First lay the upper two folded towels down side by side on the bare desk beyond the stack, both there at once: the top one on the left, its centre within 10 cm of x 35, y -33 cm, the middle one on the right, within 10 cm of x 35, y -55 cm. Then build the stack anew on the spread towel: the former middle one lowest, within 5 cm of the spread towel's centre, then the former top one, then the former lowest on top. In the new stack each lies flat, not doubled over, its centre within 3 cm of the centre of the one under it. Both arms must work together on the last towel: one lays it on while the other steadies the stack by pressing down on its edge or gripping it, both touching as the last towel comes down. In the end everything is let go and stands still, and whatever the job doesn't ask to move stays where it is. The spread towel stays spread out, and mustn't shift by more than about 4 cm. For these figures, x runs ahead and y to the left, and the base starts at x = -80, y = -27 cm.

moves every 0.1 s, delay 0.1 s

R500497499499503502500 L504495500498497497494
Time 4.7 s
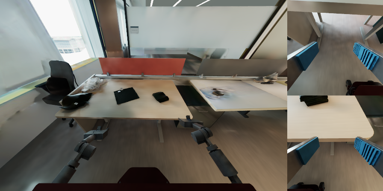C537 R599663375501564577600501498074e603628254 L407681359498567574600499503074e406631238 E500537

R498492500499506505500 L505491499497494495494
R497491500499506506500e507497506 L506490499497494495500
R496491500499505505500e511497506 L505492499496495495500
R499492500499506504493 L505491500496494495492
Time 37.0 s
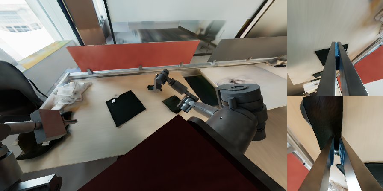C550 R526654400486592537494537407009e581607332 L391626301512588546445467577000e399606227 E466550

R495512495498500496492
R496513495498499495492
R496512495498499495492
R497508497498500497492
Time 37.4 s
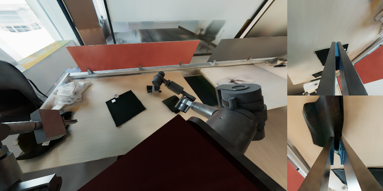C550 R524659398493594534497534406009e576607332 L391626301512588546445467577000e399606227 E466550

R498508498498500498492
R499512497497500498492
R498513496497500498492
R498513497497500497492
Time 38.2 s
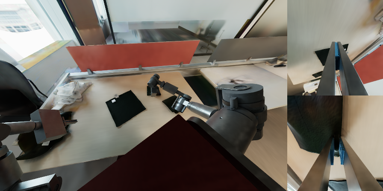C550 R524670396500597526499526403009e570607333 L391626301512588546445467577000e399606227 E466550

R499504498499500499526
R499501500500500499526
R500501500500500500510
hold
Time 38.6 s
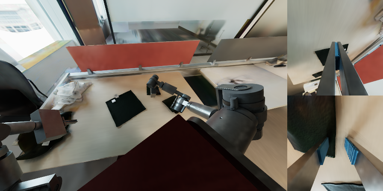C550 R523670395500597526500526403034e569606333 L391626301512588546445467577000e399606227 E466550

hold
hold
R500489500
R500478500
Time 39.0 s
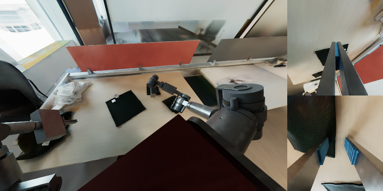C550 R523669395501597525500525403034e570606333 L391626301512588546445467577000e399606227 E466550

R511467490499494500500
R522459480497489499500
R527457479497488499500
R527457478497487499500
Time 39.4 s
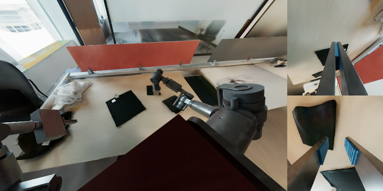C550 R530652388497597522514522403034e576604335 L391626301512588546445467577000e399606227 E466550

R527458478497487499500
R526457478497487499500
R515476488498493499500
R504495499
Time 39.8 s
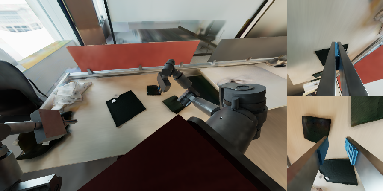C550 R540636380496598518529518406034e583601338 L391626301512588546445467577000e399606227 E466550

hold
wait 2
R501502498e502502498
R506510493499499501500e508507493
R512519487498498502500e516513485
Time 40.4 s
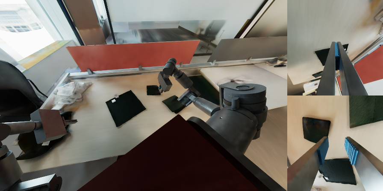C550 R540638379495599517531517406034e586602336 L391626301512588546445467577000e399606227 E466550

R518526481497498501500e523517479
R524530476497497501500e529518473
R529530473498496501500e534518467
R534529469498496500500e538515463
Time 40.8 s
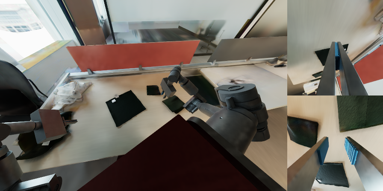C550 R550650369492599513535515407034e597609325 L391626301512588546445467577000e399606227 E466550

R537525468498497500500e540509461
R538520468499497499500e540504461
R538514469500496498500e538499461
R535508472500496498500e535494465
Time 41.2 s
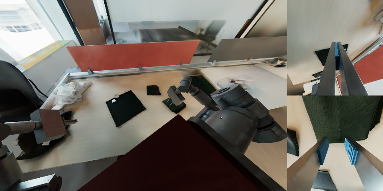C550 R568659354492599511541513410034e615610308 L391626301512588546445467577000e399606227 E466550

R532504476500496498500e531491469
R526501481501496498500e525490475
R518500486e518491482
R511500491500499499500e510494490
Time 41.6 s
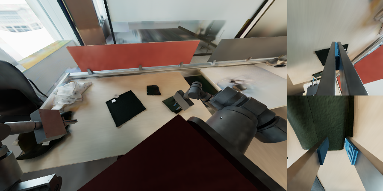C550 R577659347494599512545513412034e624608299 L391626301512588546445467577000e399606227 E466550

R504500497e504498497
hold
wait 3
R501502500500499500500
R501503500
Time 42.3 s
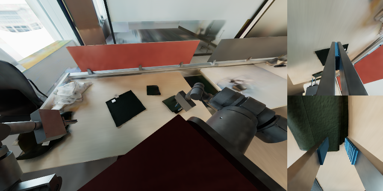C550 R578660346494599512547514413034e626607297 L391626301512588546445467577000e399606227 E466550

R501504500500499500500
R502505500500498500500
R502504500
R501504500500499500500
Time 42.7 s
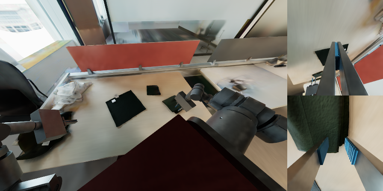C550 R579661346494599512548514414034e627606295 L391626301512588546445467577000e399606227 E466550

R501504500500498500500
R502504500
R502505500500499500500
R501504500
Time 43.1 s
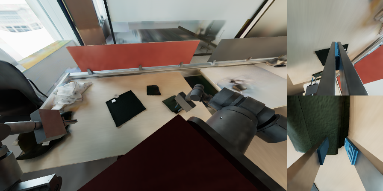C550 R579663346494599512551514415034e627606294 L391626301512588546445467577000e399606227 E466550

R501504500
R500504500
R500505499
R500505500
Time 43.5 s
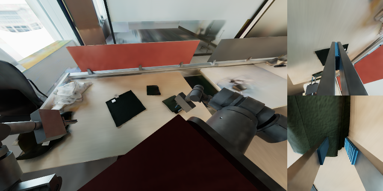C550 R580665347493599512550514415034e627606294 L391626301512588546445467577000e399606227 E466550

R500504500
R500504500
R500505500
R500505500
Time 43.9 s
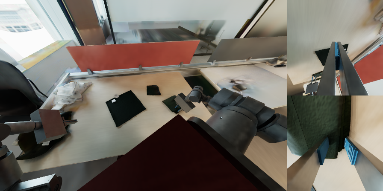C550 R580666347493599512550514415034e627607293 L391626301512588546445467577000e399606227 E466550

R500504499
R500500500
R500500500
hold
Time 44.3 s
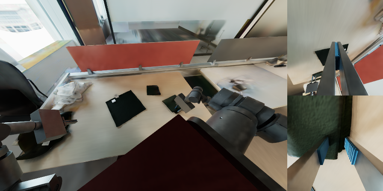C550 R580667347493599513550514415034e627607292 L391626301512588546445467577000e399606227 E466550

hold
R500500500500500500466
R500500500500500500466
R500501500500500500489
R500501500500500500492
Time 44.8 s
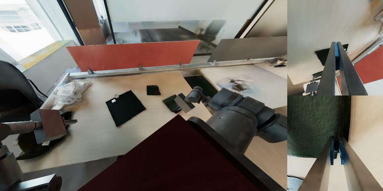C550 R580667347493599513550514415009e627607292 L391626301512588546445467577000e399606227 E466550

R500500500500500500492
R500500500500500500492
R499485501502500502492
R498470503505500503492
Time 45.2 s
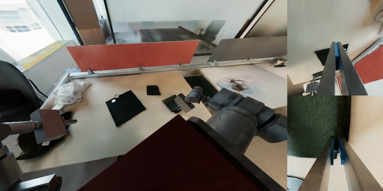C550 R579665347492599513551516415009e628606293 L391626301512588546445467577000e399606227 E466550

R498458508502500509492
R497450512499500515492
R497448519498501517492
R497450523497501517492
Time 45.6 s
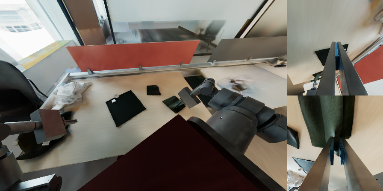C550 R578642353470595513545526414009e632600298 L391626301512588546445467577000e399606227 E466550

R499450528498502517492
R500452530498502517492
R501452531498503517492
R501452532498503517492
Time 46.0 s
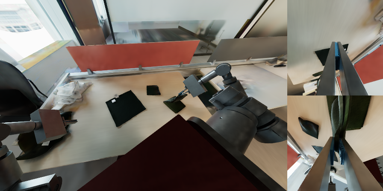C550 R578622366447584511534533412009e634593308 L391626301512588546445467577000e399606227 E466550

R499452529498503518492
R498452525499505518492
R497457520501506516492
R496462517502507515492
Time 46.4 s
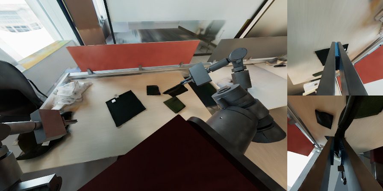C550 R577605375431571514521538410009e634589314 L391626301512588546445467577000e399606227 E466550

R497480509501504508492
R499496502
hold
hold
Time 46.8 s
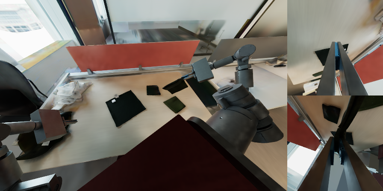C550 R576599377426565517514541410009e633589315 L391626301512588546445467577000e399606227 E466550

hold
R501500507500502501492e499500502
R504501525500507503492e497500505
R509503547501514505492e493501509
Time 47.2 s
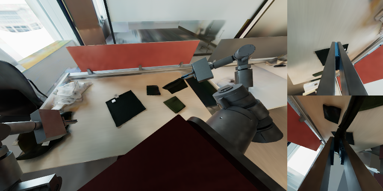C550 R577600382426563521509540409009e632589316 L391626301512588546445467577000e399606227 E466550

R517507564502519505492e490502513
R526513575502523505492e488500516
R534519579501525503492e487499517
R542524576501525501492e486497519
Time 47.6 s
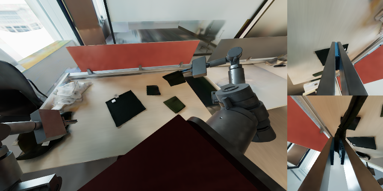C550 R589606414433558547475542413009e628589322 L391626301512588546445467577000e399606227 E466550

R546526567502524498492e486497517
R546526554502521496492e487497516
R542524541501517495492e489496514
R533518528500513496492e492495511
